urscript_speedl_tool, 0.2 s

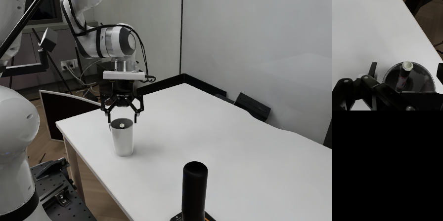R -155 487 823, -1 87 -49, -99 -6 -10, 84. Camera 630, 0 47 88, 100 0 0

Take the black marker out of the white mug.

speedl(in_tool([0.002, 0.000, 0.000, 0.00, 0.00, 0.00]), a=5)
rq_move(0)
